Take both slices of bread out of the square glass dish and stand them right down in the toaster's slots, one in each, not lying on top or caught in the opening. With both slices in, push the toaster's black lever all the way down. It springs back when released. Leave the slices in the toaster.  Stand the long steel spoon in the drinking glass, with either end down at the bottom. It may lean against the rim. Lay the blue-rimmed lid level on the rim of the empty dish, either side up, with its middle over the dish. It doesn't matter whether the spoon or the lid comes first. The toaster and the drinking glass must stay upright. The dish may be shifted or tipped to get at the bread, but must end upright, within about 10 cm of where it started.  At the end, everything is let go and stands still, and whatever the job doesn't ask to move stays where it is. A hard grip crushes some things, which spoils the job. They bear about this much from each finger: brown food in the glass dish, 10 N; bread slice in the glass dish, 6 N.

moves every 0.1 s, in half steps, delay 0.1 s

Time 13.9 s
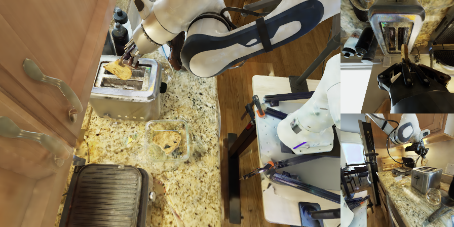C563 R463633360436577506489499401012e614555338

R490534507
R489544505
R486554505
R483560504
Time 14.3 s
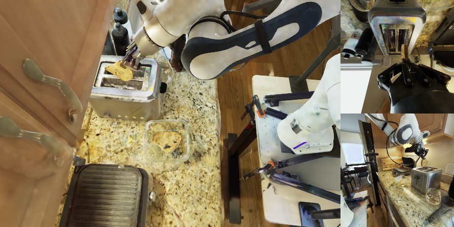C563 R464636360436577506490499401012e613555338

R483568504
R482574505
R482580502
R482582502
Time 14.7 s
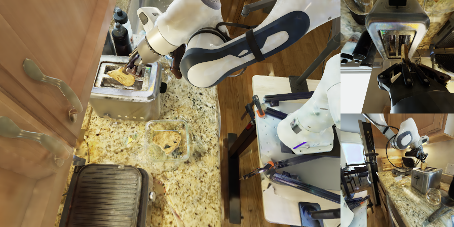C563 R464645360436577506490499401012e609556339

R481574501
R481564501
R481552501
R482544502
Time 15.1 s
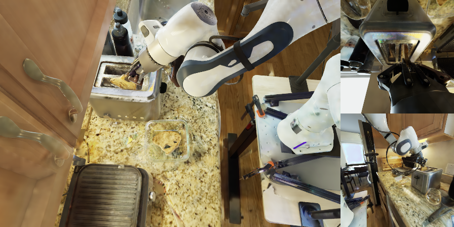C563 R464654360436577506490499401012e605557339

R483530504
R485522506
R486514507
R486512507
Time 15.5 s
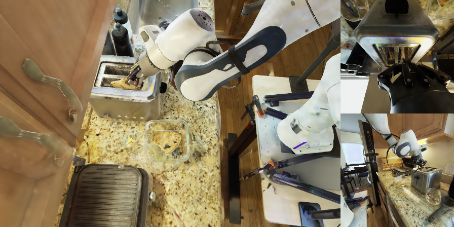C563 R464657360436577506490500401012e603558339

R486512507
R486512505
R486510505
R486508505
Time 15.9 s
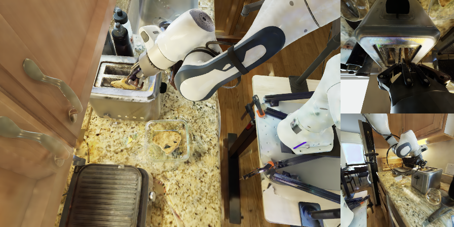C563 R464658360436577506490500400012e602558340

R487502502
R488498501
R493496500
R497496499
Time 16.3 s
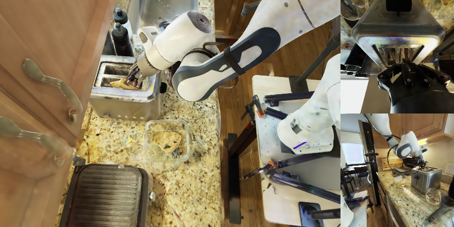C563 R462658360436576506490500400012e600559340

hold
hold
hold
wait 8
R503500501499500498510
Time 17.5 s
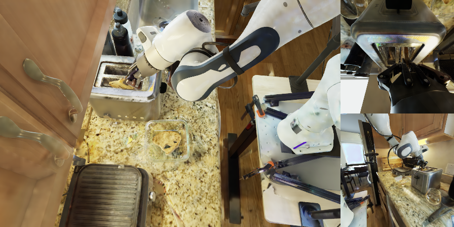C563 R462658360436576506490500400012e600559340

R503500501499500498510
R502498499500500500509
hold
R501496494
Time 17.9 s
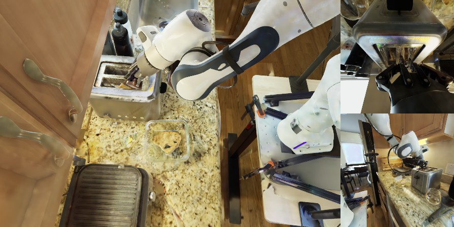C563 R462658361436577506490500400022e600559340

R501496497
hold
hold
hold
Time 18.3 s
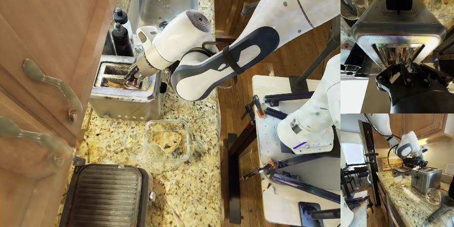C563 R462658361436577506490500400022e601559340

hold
R515468497
R528440495
R547434473503500491500
R563438454505500482500
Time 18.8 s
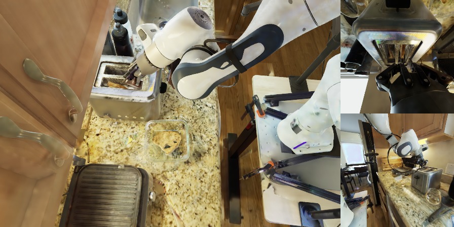C563 R462652359436577505492500400022e605558339

R582466424507502468507
R590492402509502460507
R590510387513502455512
R584518382514502454505
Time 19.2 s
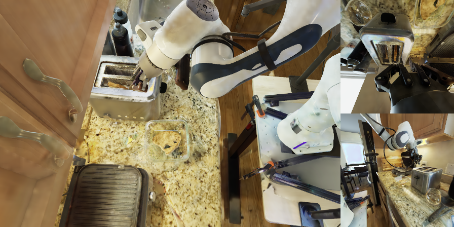C563 R474648345452587508494506400029e614555336

R573524387515502458508
R561528395514504461500
R552542403514504464505
R546554408513504467500
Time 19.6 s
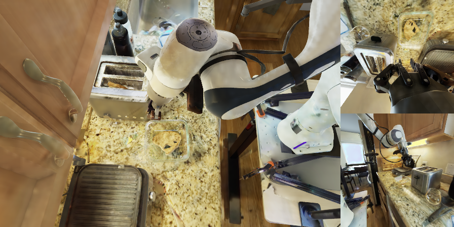C563 R487651326473595513497513401037e617554333

R536572412513502469500
R529590415512502472500
R523606416510502476500
R521616418510504479500
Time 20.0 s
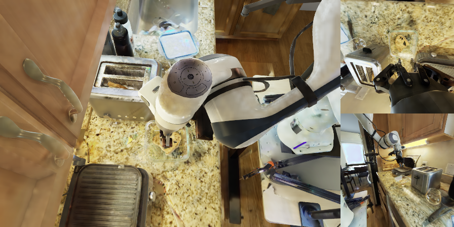C563 R497661311488598517501518402038e613555330

R520620420510504479500
R522620419510502479500
R507586444509502484500
R491554470507504493500
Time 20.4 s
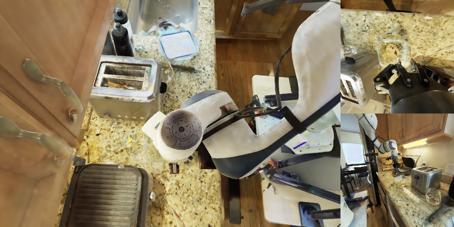C563 R504677298499598520504520402038e604558328

R481526494506504498500
R477510506504504502500
R480506506504504502500
R481508508504504502500
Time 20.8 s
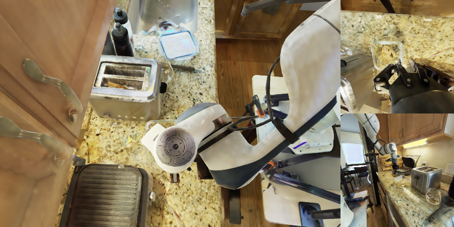C563 R503679296500598521504521402038e600560328

R486510507
R489512505
R492510503
R496506501
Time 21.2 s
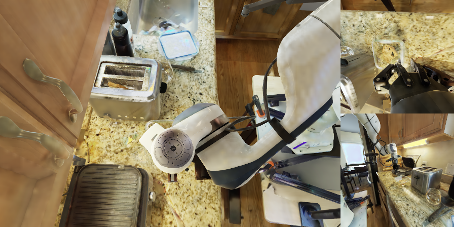C563 R502680298500597522502522403038e599560328

hold
hold
R502496499
R503496501
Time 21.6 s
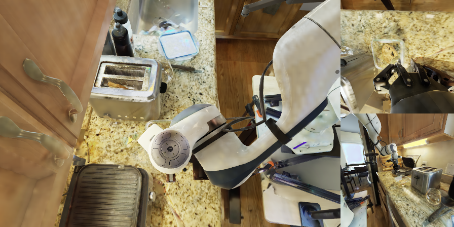C563 R501680297500598522502522403038e597561328

R503496501
R503496501
R503496501
R503498501
R503498501
R503498501
R503498501
R503498501
R503498501
R503498501
R503498501
R503522505
R504546509
R504564512
R500574514
R498574511
R494570509
